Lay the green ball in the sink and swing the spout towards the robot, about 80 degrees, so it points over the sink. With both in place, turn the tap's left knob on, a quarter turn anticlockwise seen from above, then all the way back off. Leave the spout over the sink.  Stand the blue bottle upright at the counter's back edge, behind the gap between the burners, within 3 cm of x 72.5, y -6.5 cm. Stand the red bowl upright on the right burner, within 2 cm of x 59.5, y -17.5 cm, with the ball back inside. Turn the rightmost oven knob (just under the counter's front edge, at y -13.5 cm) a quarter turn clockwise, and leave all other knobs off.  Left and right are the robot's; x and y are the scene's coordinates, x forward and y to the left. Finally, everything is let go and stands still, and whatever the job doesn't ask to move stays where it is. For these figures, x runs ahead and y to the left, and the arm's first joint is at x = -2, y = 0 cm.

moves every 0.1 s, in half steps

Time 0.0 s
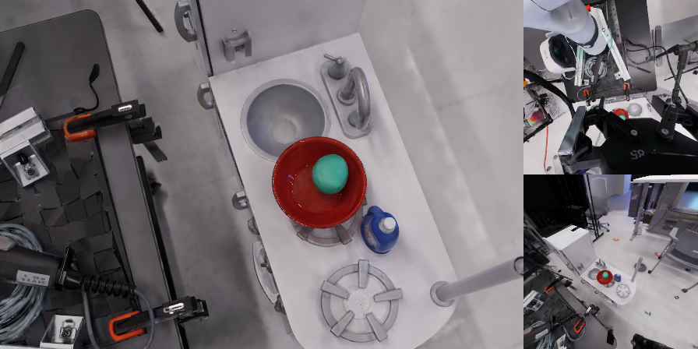C575 R431612315485598484489514598087e343536259

R551526491510500497500
R603554483522500496500
R648578472529502495500
R670594462533502497500
R675600461533500497500
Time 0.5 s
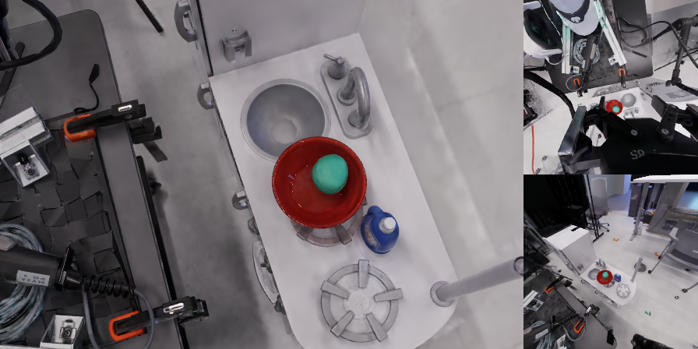C575 R451622312489599499490500600087e352532261

R674602464532500496500
R668606472528498494500
R664610477527498492500
R659618481520498490500
R658624482516498488500
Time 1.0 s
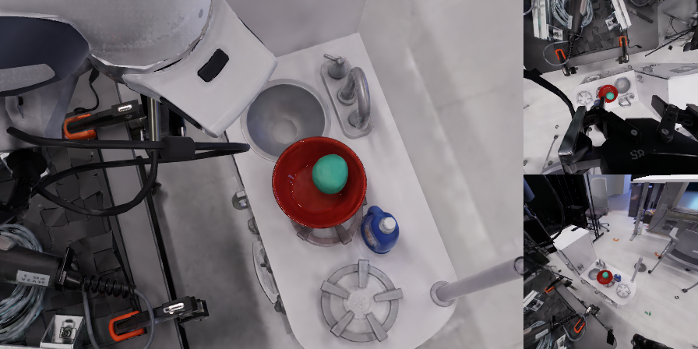C575 R477640306494599515490484598087e375526266

R652634481510498487493
R648640482506498485493
R642650481501498482491
R638656482497498480500
R632662481494498479493
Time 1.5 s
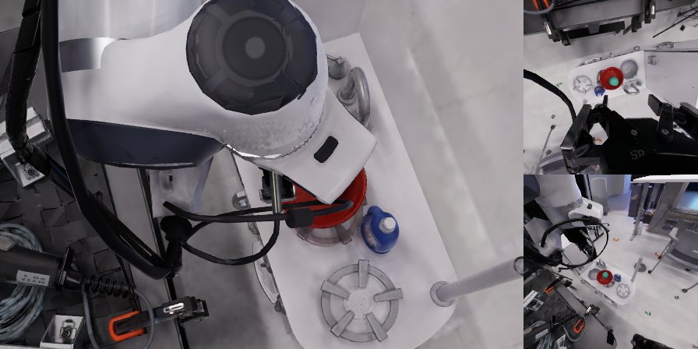C575 R502666302505598518488483598077e407531273

R629664481493498478500
R628666480492498476492
R629666481492498476500
R629668484492500476493
R630668485490500475500
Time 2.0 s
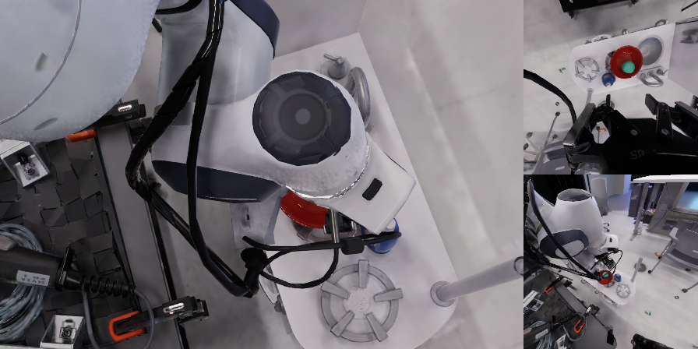C575 R524698297520597511487492599066e437551280

R627666485490500475493
R626664484490498475500
R611652487491498479495
R597640488492496483500
R577622491495496486500
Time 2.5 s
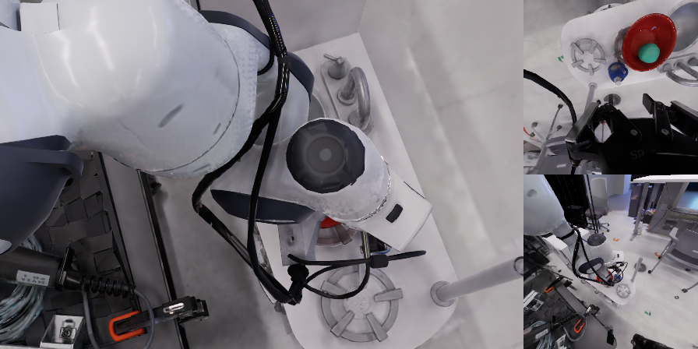C575 R540727295530595506487498599059e454578283

R563608497497496490500
R547570499497496492500
R534538499498496494500
R528510496498496494500
R520494497499496496500
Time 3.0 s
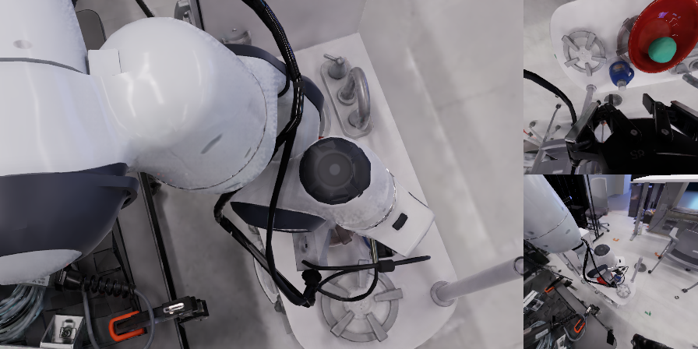C575 R545739295532595505487499599059e459592284

R516490495
R512492496
R508494494
R504498495
hold
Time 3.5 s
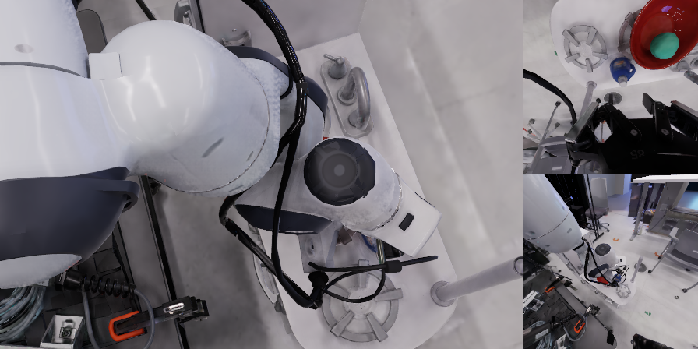C575 R547738295533594505485499599059e459592284

hold
hold
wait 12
R500526500
R503550500
R508572501
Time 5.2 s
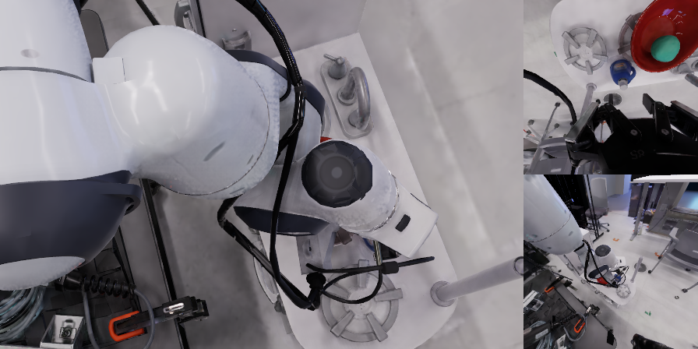C575 R546741295532595505485500599059e459594284

R517584502
R524574504500502497492
R526560505500502497492
R526546505502502496486
R526536505500502497492
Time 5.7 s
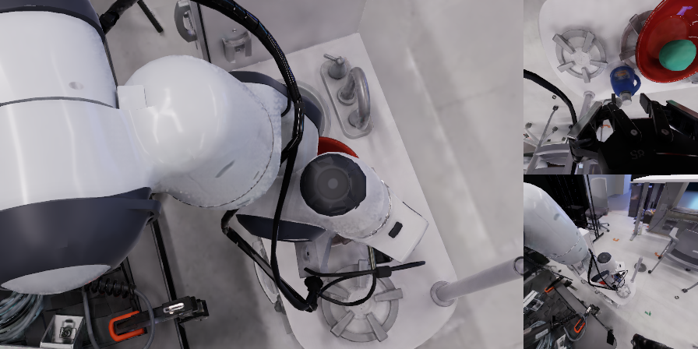C575 R546753295532595505485500599046e460605284

R524524504500502497460
R520514503500502497460
R517508502500502497460
R514504502502502499470
R511504501500502500479
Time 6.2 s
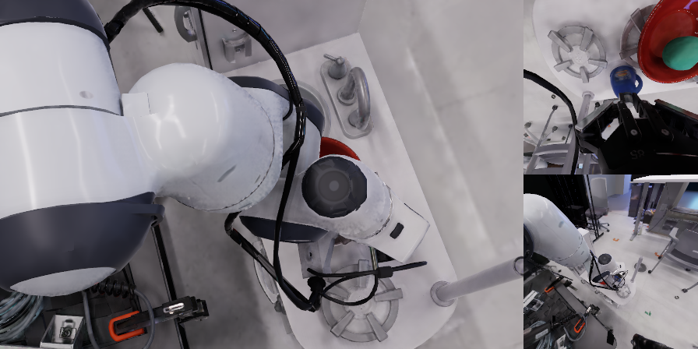C575 R548755295533594505485500599021e460609284

R511504501500502500479
R510492500500502500479
R508480497
R506470495
R504460492
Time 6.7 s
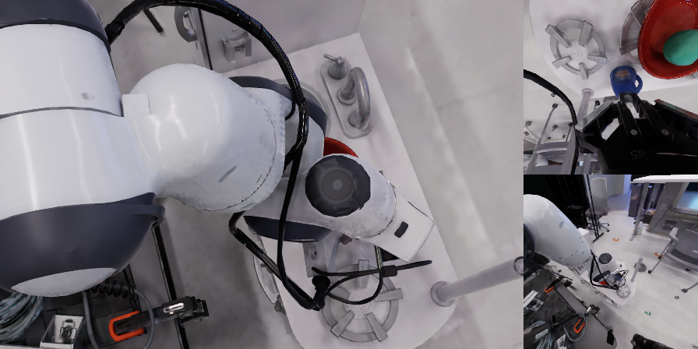C575 R550754296535594506485500599021e460609284

R500464493
R495470494
R488478494
R482484493499500506490
R481486495499500506490
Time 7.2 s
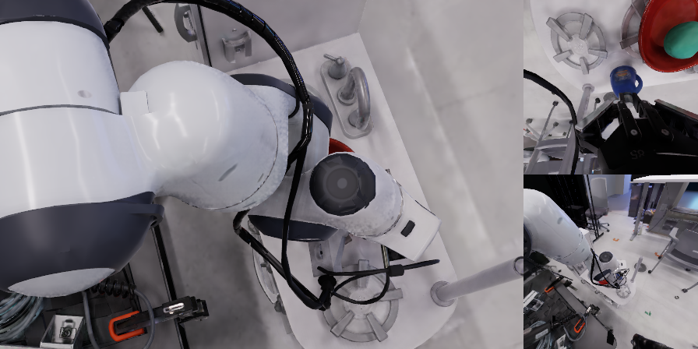C575 R552751296536593506485500599021e460608284

R481486495499500506490
R484486495
R488488497
R492492499
R494498499
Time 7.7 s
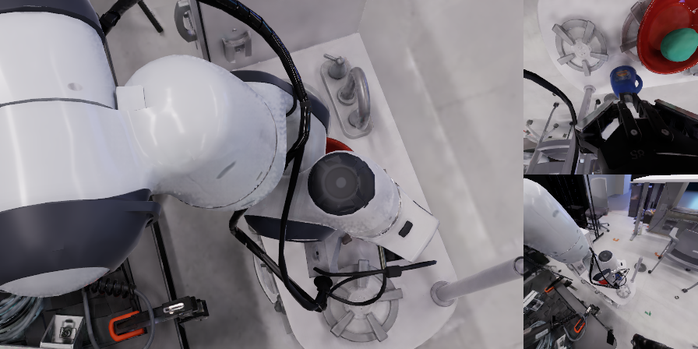C575 R550749295534594505485500599021e460604284

hold
R502504499
R503504500
R506504501
R506504501
R506504501
R506504501
R506504501
R506504501
R506504501
R504504502
R503504500
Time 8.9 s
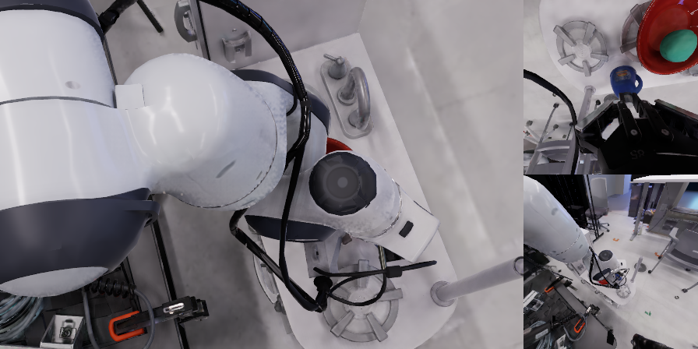C575 R549749295533594505485500599021e460604283

R503504500
R501504502
hold
hold
hold
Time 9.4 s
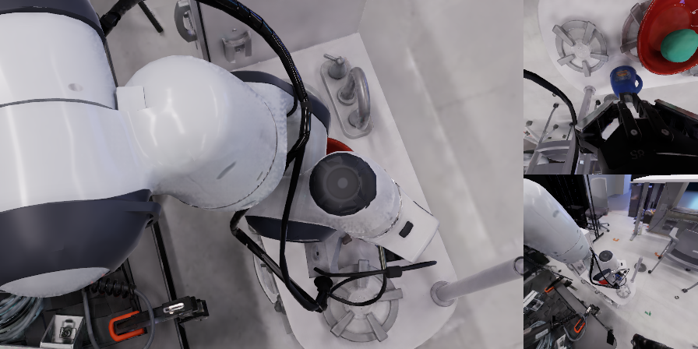C575 R550750295534594505485500599021e460605284

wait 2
R523498513
R546496523
R566502533
R576508540
R561526534
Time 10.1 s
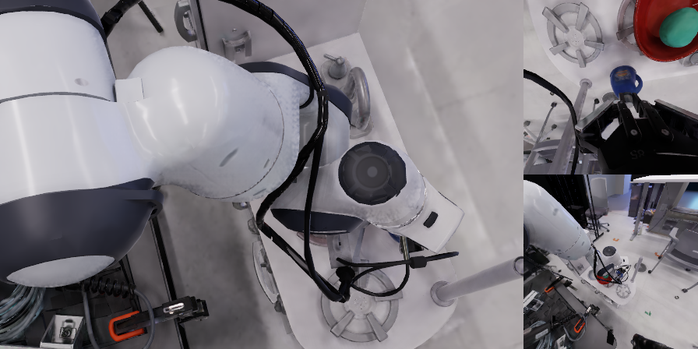C575 R558748299533594506485499599021e460608285

R545540526
R527544515
R516542508
R511528504
R510516503
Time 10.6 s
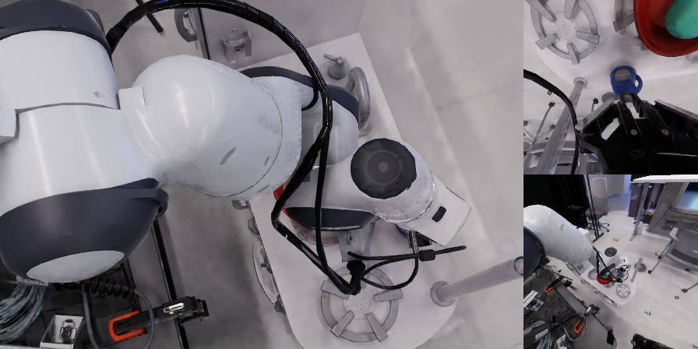C575 R561754301534594506485499599021e459618287

R508506504500500500534
R504502505498500501534
R501502502498500501534
R500500503498500501525
R490484500498500501528
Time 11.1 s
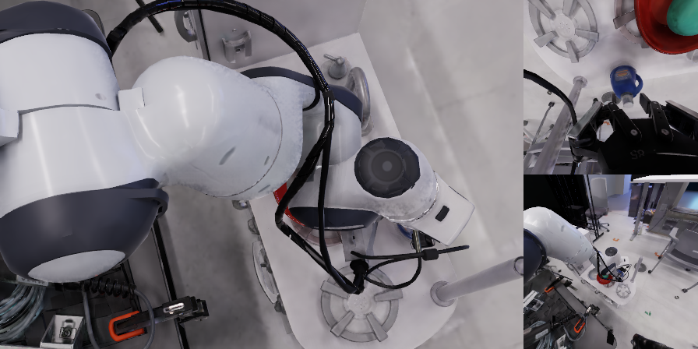C575 R562755301533594506485499599053e459618287

R483466498500500500518
R475448494500500500523
R467432493500500500513
R468438494500500500512
R470452498
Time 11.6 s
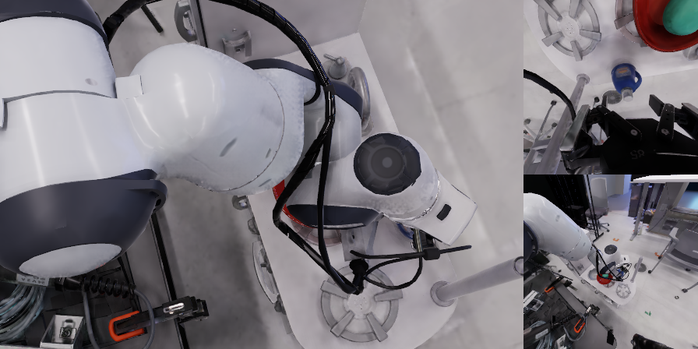C575 R562750300534594505486500599080e459613287

R473468501
R474480502
R478484504
R481484505
R482488503
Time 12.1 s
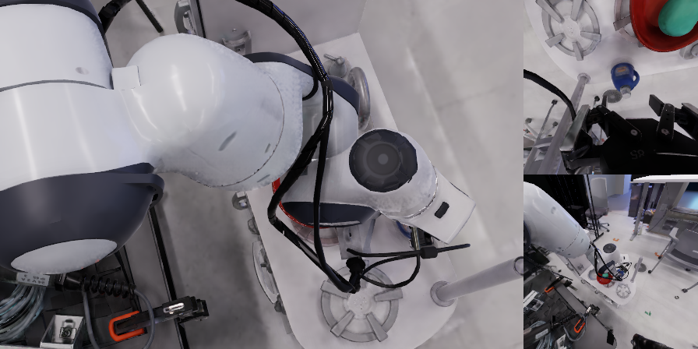C575 R560746300534594505486500599080e459609287

R482494499
R485500497
R489504496
R496506495
R500504497
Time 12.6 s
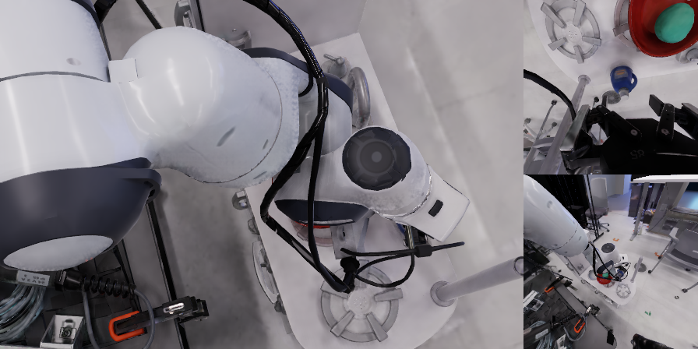C575 R558746300533594505485500599080e459606288

R503504498
R506502498
R504502499
R506502501
R504502502
R504502502
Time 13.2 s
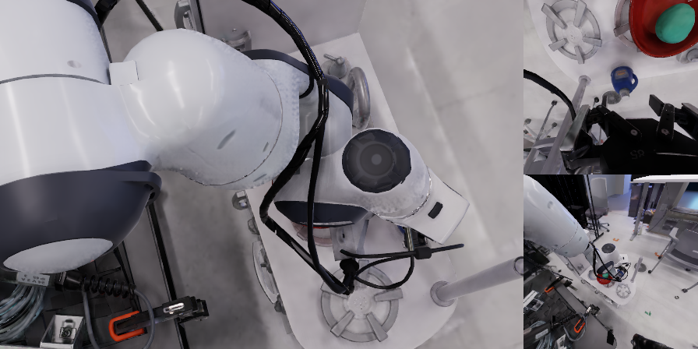C575 R558746300533594505485500599080e459606287

R504502502
R506502501
R506502501
R503502500
R503504500
R500504500
R500504500
R483510508497490502500e500500503
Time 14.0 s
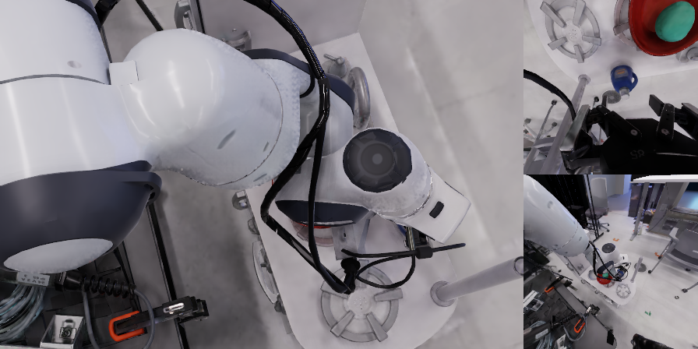C575 R558745300534594506485500599080e459606287

R440522531489462506500e498486504
R381532562480426510500e496466505
R326534592477398513500e495448506
R300522598481392512500e494434505
R326500579487410510500e494430502
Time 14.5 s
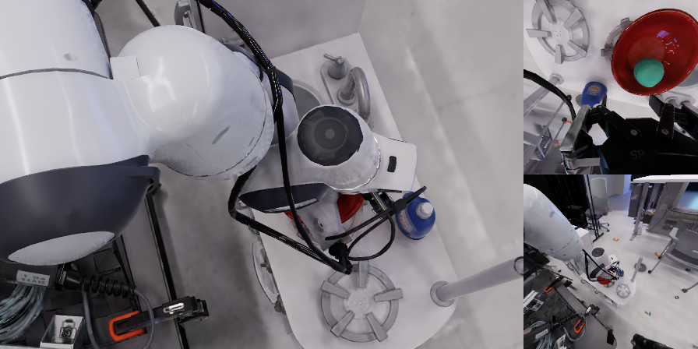C575 R537755315525596511440507580080e459605289

R382480540492444506500e495436496
R435470507494470505500
R467468487495486504500
R481472482497494502500
R482478483
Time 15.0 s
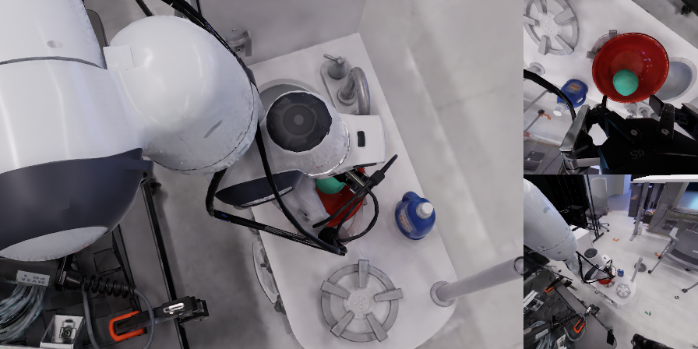C575 R528753320522597513427507568080e459600289

R482484486
R483486491
R488490494
R493494498
hold
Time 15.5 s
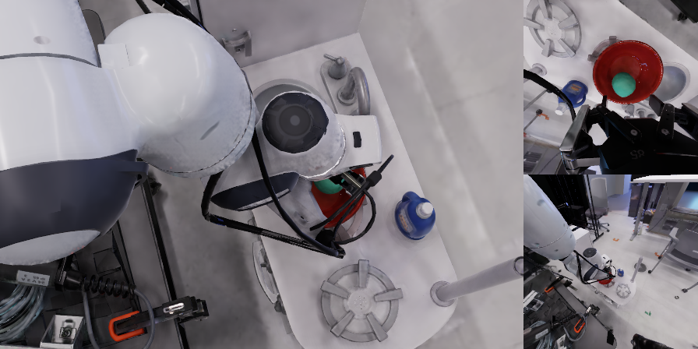C575 R525751318520597512425507566080e459597288

hold
R503504500
R504504499
R504504499
R504504499
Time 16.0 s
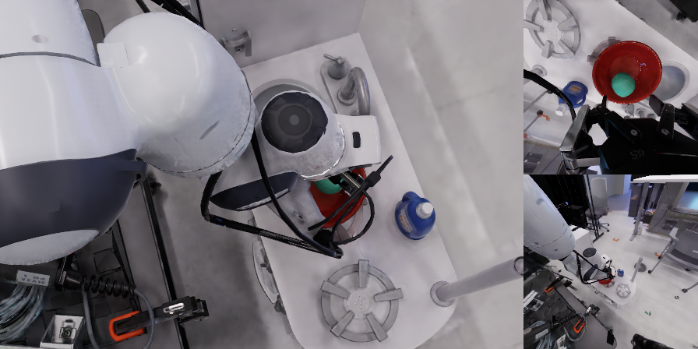C575 R525751318520597512426507567080e459597288

R504504499
R504504499
R503504500
R504504502
R502504503
R502504503
R502504503
R502504503
R501504502
R501504502
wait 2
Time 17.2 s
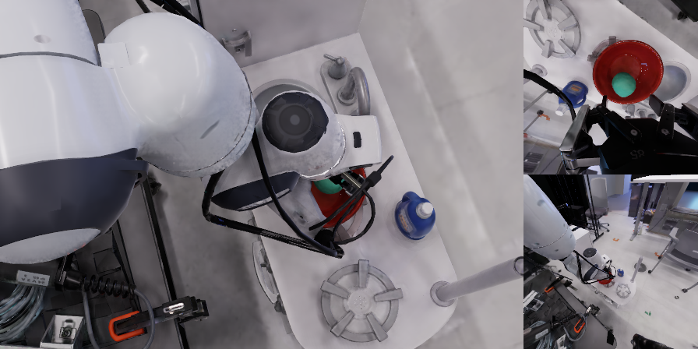C575 R526751318520597512426507567080e459597288

hold
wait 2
R503526500
R504554502
R507580502
R508596504
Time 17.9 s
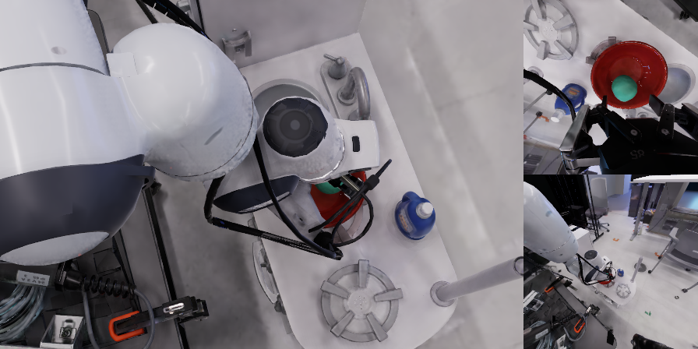C575 R526757318520597512426507567080e459603288

R511584504
R514568505
R515550506499500498494
R515538506499500498494
R511524504500500500495
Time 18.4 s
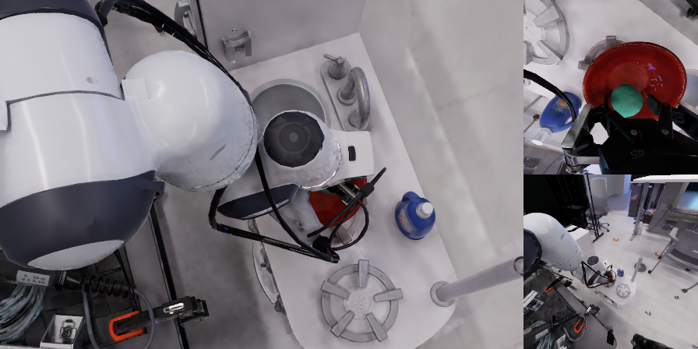C575 R527769319521597512426508567074e459614289

R507516502
R504508499501500502460
R502504499500500503460
R502502499500500503460
R500502497500500503460
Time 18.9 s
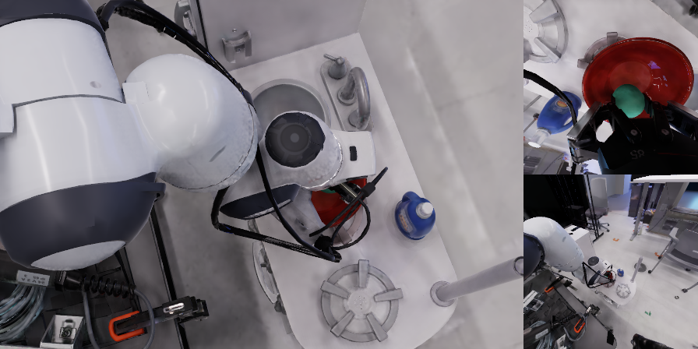C575 R528770319522597512426508567052e458617289

R495488496500500503460
R492472496500500503460
R489440496500500503460
R488408494
R485382494
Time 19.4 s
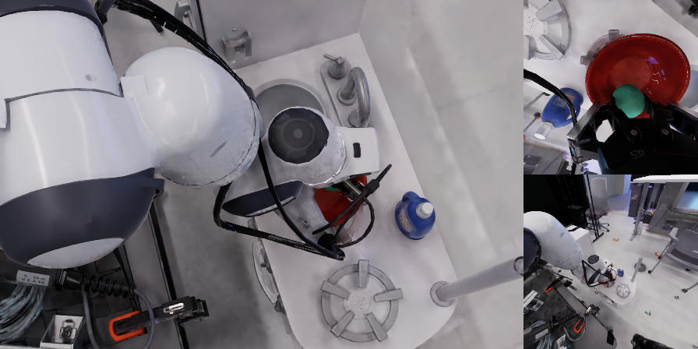C575 R529765320522597512426508567052e459612289

R478368491
R473396491
R467428487
R467458487
R470478488
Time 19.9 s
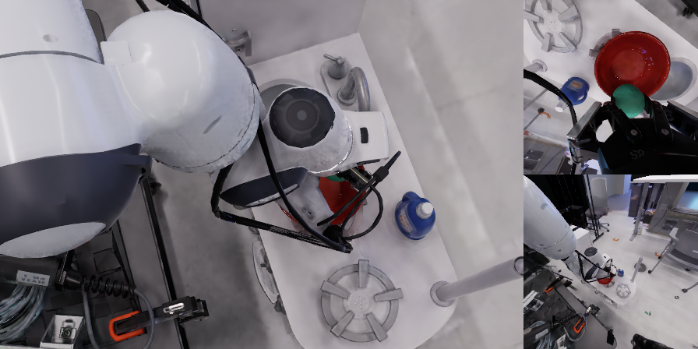C575 R529752320522597512426509566052e458599289

R476484488
R481484492
R488484494
R493484498
R497490500
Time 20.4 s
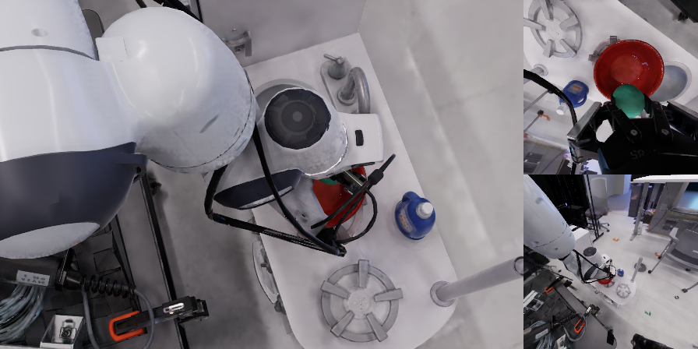C575 R526751318520597511426508567052e458597288

R498496501
hold
R501504504
R501504504
R502504503
R502504503
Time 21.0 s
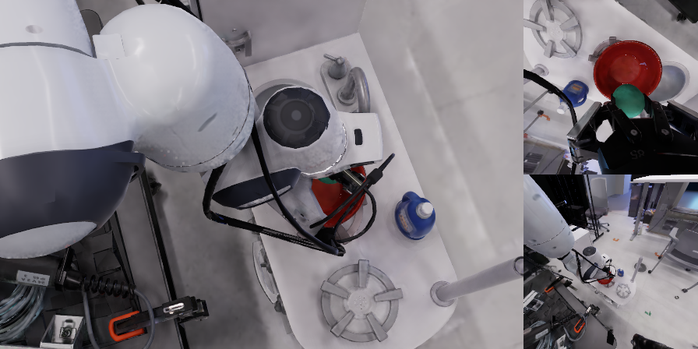C575 R526750318520597511426507567052e458596288

R504504502
R504504502
R503504500
R503504500
R503504500
R503504500
R504504502
R504504502
R503504500
R501504502
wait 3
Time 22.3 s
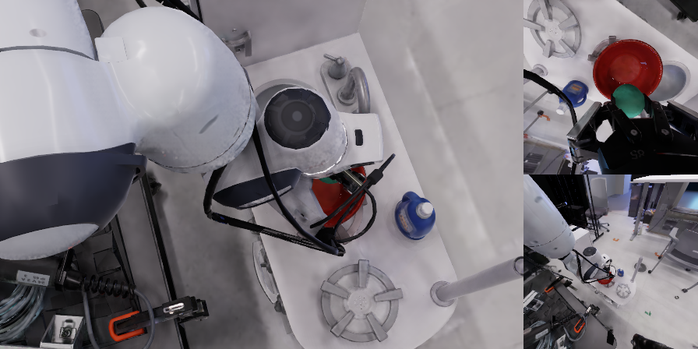C575 R526750318520597512426507567052e458596289

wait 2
R478502540496482505490
R454506581491466512490
R437512614488452517490
R430514629483444518490
R438532619484448515490
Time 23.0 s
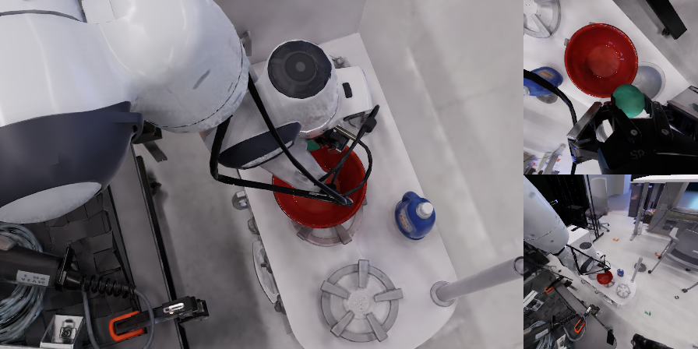C575 R516752335508599511413502549052e456597295

R449554600484454512490
R467582566488466507490
R485604539492476503490
R499616518494486499490
R506622508498492497490
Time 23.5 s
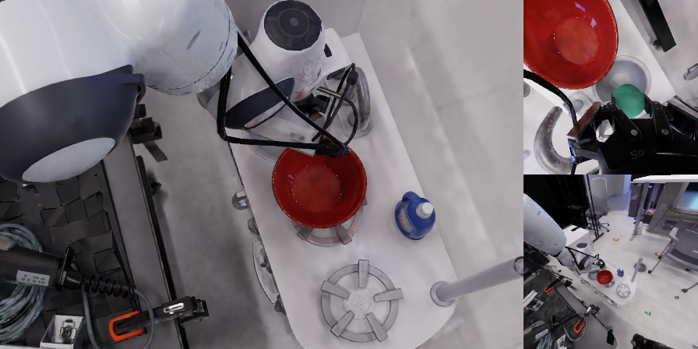C575 R508765347500600506406498535052e453609303

R509612505498494497490
R510604507498494497490
R509592508498494497490
R507584510498494494490
R506570508498494494490
